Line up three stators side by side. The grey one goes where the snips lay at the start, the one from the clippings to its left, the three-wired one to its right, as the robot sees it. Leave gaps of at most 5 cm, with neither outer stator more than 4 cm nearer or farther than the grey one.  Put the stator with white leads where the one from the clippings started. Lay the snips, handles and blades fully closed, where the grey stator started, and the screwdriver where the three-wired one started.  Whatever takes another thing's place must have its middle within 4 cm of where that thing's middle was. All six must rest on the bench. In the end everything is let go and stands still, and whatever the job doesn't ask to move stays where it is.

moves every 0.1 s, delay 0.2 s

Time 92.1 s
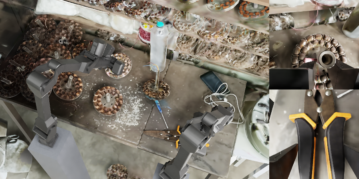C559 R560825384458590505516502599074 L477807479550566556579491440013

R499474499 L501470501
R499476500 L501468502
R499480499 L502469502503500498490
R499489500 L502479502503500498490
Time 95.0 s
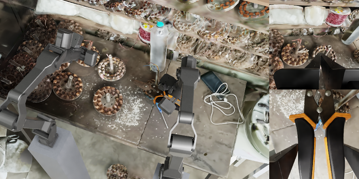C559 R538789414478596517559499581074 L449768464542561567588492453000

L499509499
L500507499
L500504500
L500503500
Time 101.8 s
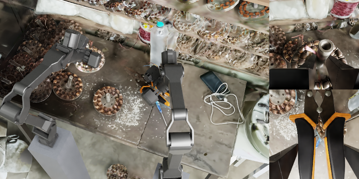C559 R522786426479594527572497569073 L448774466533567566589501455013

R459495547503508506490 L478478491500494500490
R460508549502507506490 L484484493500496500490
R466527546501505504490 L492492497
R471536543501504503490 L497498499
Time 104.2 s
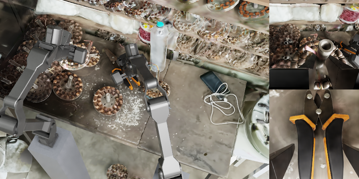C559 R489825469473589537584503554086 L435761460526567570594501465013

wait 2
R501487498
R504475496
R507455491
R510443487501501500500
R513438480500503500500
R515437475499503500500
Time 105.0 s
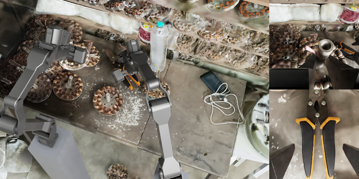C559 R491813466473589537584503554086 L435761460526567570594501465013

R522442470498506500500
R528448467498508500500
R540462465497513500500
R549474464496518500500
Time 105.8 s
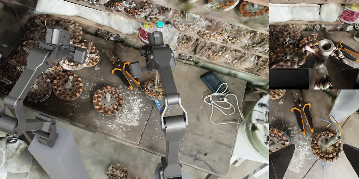C559 R518780444485592536597506526086 L435761460526567570593501465013

R512507497499506500500
R504501499
hold
hold
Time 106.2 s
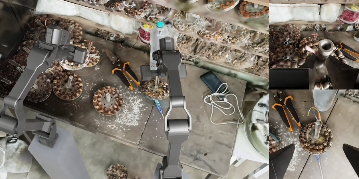C559 R528785441491593534599506510086 L435761460526567570593501465013

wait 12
R499510505500500501490
R499521509499500502490
R498535513499500503479
R497542515500500503484
R496540514500500502479
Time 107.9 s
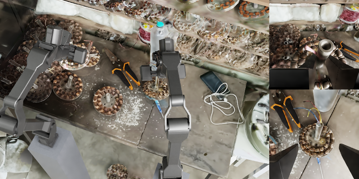C559 R527790443489593534599508510070 L435761460526567570593501465013

R496533512
R497523509500500500492
R498519507500500500505
R499510504500500500460
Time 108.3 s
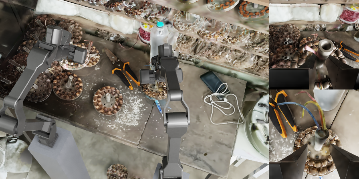C559 R526804448487593534599510510043 L435761460526567570593501465013

R499504501500500500460
R500501500500500500471
R500500500500500500487
R500500500500500500488
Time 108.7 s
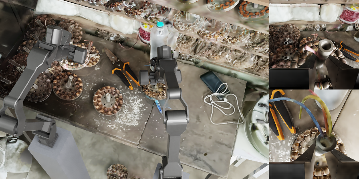C559 R526808449487593534599510510013 L435761460526567570593501465013

R500500500500500500488
R500499500
R500497500
R500491501
R500487501
R500478500
R500469501
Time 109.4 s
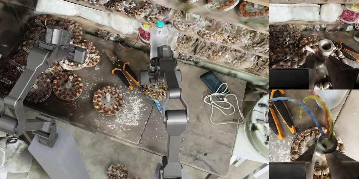C559 R526808449487594532599510510012 L435761460526567570593501465013

R499469501
R499474501
R500485501
R499491502
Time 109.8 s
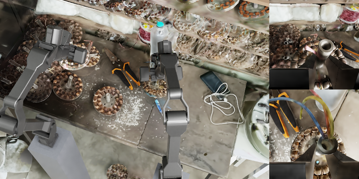C559 R526799448487594532599510510012 L435761460526567570593501465013

R499494502
R499494502
R500494502
R500494502
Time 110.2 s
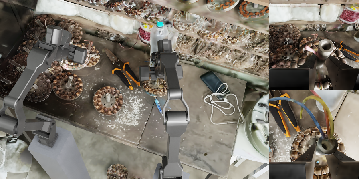C559 R525798448487594532599510510012 L435761460526567570593501465013

R500495501
R500497501
hold
hold
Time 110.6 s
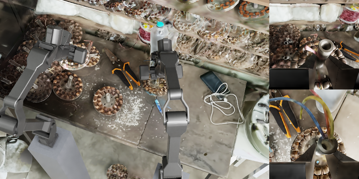C559 R526797448487594533599510510012 L435761460526567570593501465013

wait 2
R508497494500502500490
R517494488500504500490
R529491478500507500490
R538490470499509499490
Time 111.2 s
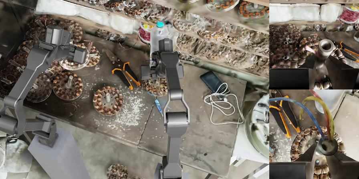C559 R527796447488593533599510508012 L435761460526567570593501465013

R543490459500512500490
R544491453500514500490
R542494447500515500490
R540496445499515500490
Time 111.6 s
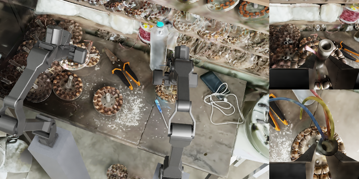C559 R542791434493593535599510494012 L435761460526567570593501465013

R537501443499516500490
R535505443500517500490
R535509443500520500490
R535511443500522500490
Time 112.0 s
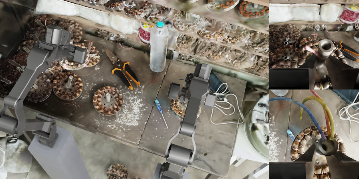C559 R558789412501593536595510472012 L435761460526567570593501465013

R538511446500525500490
R540511449499526500490
R536512455499524500490
R530512460500521500490
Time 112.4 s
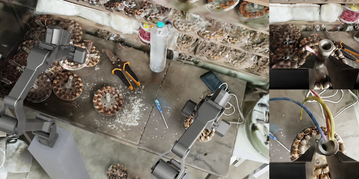C559 R573792389513593534581510443012 L435761460526567570593501465013

R520518473500514500490
R512524484500509500490
R505526494500503501490
R502524498
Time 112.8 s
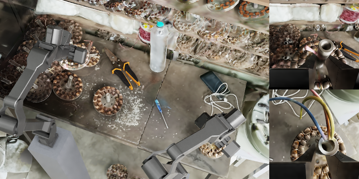C559 R583798375522593530564509424012 L435761460526567570593501465013

R500520500
R500517500
R500511500500500500540
R501505500500500500540
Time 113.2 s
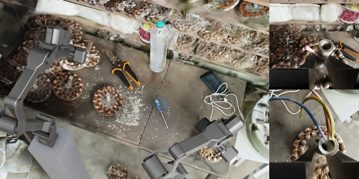C559 R584806374522593530563510423012 L435761460526567570593501465013

R500503500499500501540
R497505499498500502519
R498505499
R498505498
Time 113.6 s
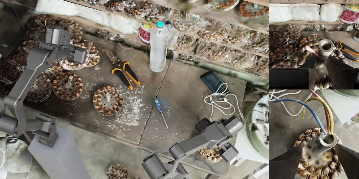C559 R585807375523592531563510423058 L435761460526567570593501465013

R498504498
R499502499
hold
hold
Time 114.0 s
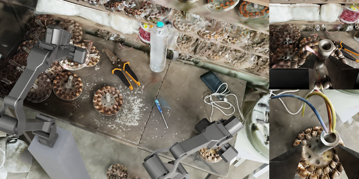C559 R584808375522593530563510423059 L435761460526567570593501465013

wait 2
R501488499
R502476497
R500458493
R496448490
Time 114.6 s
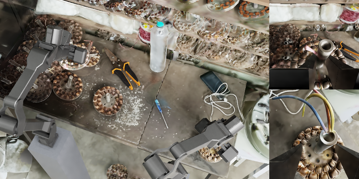C559 R584805375522593530563510423059 L435761460526567570593501465013

R486452496500494499500
R477463503499489499500
R460481514497477499500
R449492523496469499500
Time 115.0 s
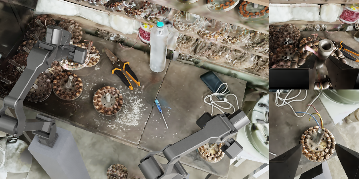C559 R581787372521593530566509426059 L435761460526567570593501465013

R447503534495462499494
R451508540495461498494
R457513547496464497500
R461516550497467497500
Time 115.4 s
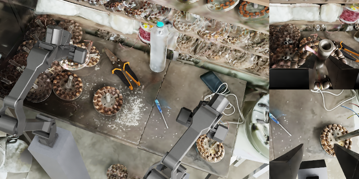C559 R562785383508595531592505461052 L435761460526567570593501465013

R462519549498472498500
R461521548498474498500
R462523541498478498500
R462523534499481498500
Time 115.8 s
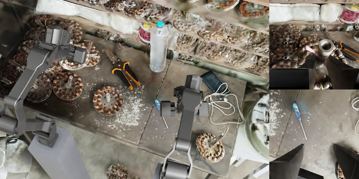C559 R546792402497596528600501505052 L435761460526567570593501465013

R470518523499486498500
R478514516499490499500
R490506508500495500500
R497502503
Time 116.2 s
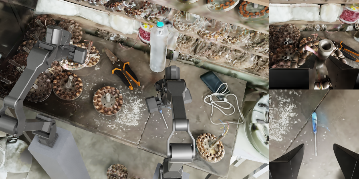C559 R533800414493597525596499529052 L435761460526567570593501465013

hold
hold
hold
R498510507
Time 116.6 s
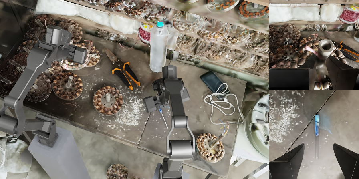C559 R531802415493597525595499531052 L435761460526567570593501465013

R496521514
R494535520500501500495
R493543522500501500495
R494541517500501500488
R496534512500500500494
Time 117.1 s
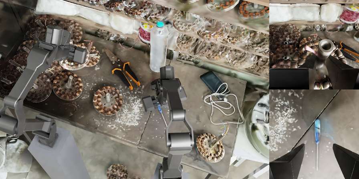C559 R529811421493597525595499532047 L435761460526567570593501465013

R498525507500500500493
R499518505
R499508503500500500462
R500503500500500500464
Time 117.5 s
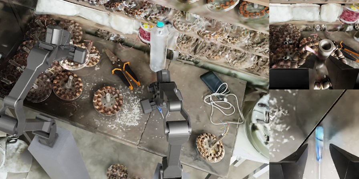C559 R528824425493597525595499531037 L435761460526567570593501465013

R500500500500500500480
R500500500500500500489
R500500500500500500489
R500500500500500500489
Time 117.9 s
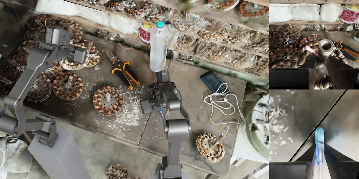C559 R528825426493597525595499531011 L435761460526567570593501465013

R500499500
R500498500
R500494501
R500492500
R500488499
R500484500
R500485499
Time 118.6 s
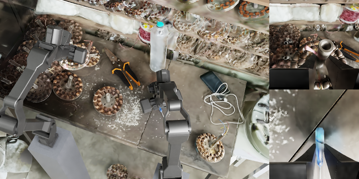C559 R528823425493597525595499531011 L435761460526567570593501465013

R500487499
R500493500
R500497500
hold
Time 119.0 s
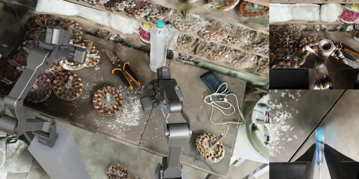C559 R528818425493597525595499531011 L435761460526567570593501465013

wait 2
R498498510
R496496519
R493495534
R492495543
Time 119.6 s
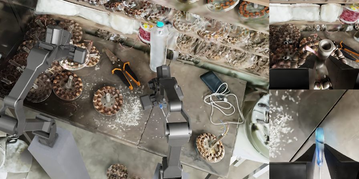C559 R528817428493597525595499531011 L435761460526567570593501465013

R490497547
R489499546
R490505537
R493508529
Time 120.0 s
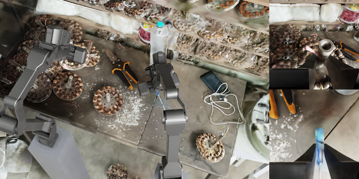C559 R524816444493597525595499531011 L435761460526567570593501465013

R496514515
R498517506
R500517501
R500515500
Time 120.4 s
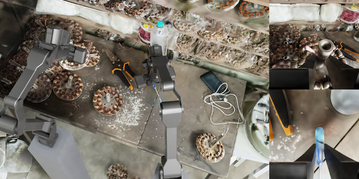C559 R522820454493597525595499531011 L435761460526567570593501465013

R500510500499500500525
R500505500499500500525
R500501500500500500523
hold
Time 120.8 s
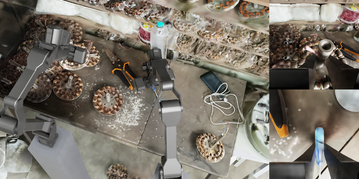C559 R521825454493597524595499531024 L435761460526567570593501465013

hold
hold
hold
hold
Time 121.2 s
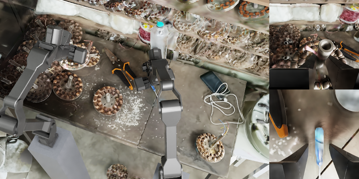C559 R522825454493597524595499531036 L435761460526567570593501465013

hold
R501488499
R501476498
R508458496501502500500 L510502496500503500490
R515448492502504500500 L518504492500506500490
R533451490504510500507 L531507484500512500490
R546458489506514501507 L539510479500516500490
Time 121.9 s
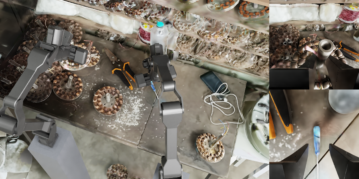C559 R523814453493597525595499530036 L437762459528567569592501462013

R555466485506517501511 L547512471500519500490
R556468482506518500506 L552513466500522500490
R554469478506518500511 L554513464500522500490
R553469475506518500507 L554512464500522500490
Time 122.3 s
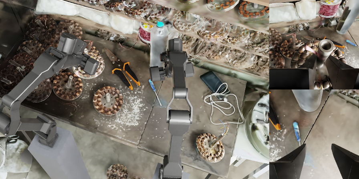C559 R542797448499594533599498510047 L454766450543567561581501442013

R551470470507519499511 L554509466500521500490
R550470467507519499506 L555508466500520501490
R547472463507519499511 L556507468500518500490
R545472460507520498507 L557506469500517500490
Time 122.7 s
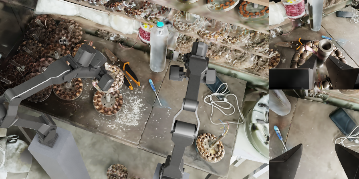C559 R563784438509591541599497484060 L476770436559567545560501420013

R541474455507521498512 L558506472500515500490
R539474452507521498507 L558507474501514500490
R533477453507519498511 L557510472500512500490
R528480454507518498506 L556512470500512500490
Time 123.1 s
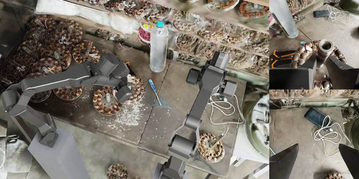C559 R581773421524586545590498457074 L499773424568567530540501408013

R519485464505514498508 L553514468500511499490
R512489473503510498500 L551516465500511499490
R505495487502505499500 L547518462500511500490
R502499496 L545520459500511500490
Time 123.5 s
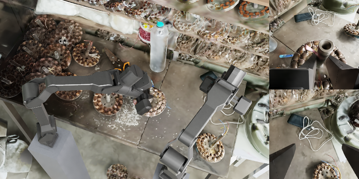C559 R591765405536581545578500438084 L521780412571568519524501403013

L539521460500510500490
L535520461500509499490
L528519467500508499490
L522520472500506500490
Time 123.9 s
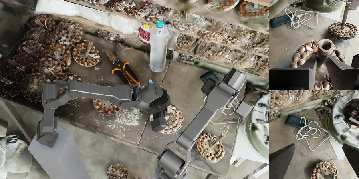C559 R591764403538581545576500435085 L538789396573568508510501400013

L514522482500504500490
L509526488
L504524495
L501520499
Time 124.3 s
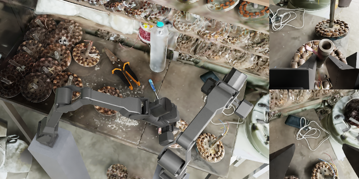C559 R591764403538581545576500435085 L546799386573568502501501400013

L500515500
L500512500
L500508500500500499540
L499506500500500500540
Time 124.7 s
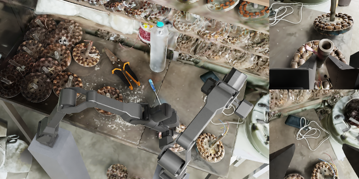C559 R591764403538581545576500435085 L546806386574568502501501400013

L499504500500500501540
L496509500500500503519
L496510500500500503500
L496509500
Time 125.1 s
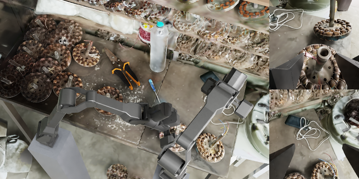C559 R591764403538581545576500435085 L548804386577564502501501400058

L496509500
L497507500
L499504500
L499502500
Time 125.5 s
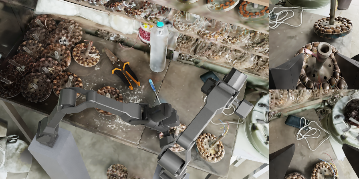C559 R591764403538581545576500435085 L547805386576565502501501400058

hold
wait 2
L496488500
L492476499
L483460500
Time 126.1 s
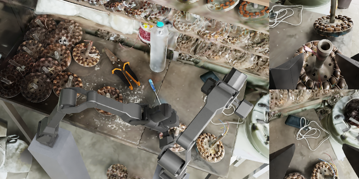C559 R591764403538581545576500435085 L547806386575566502501501400058

L477449502
L471456516501496502500
L469468529501492503500
L464484544501487505500
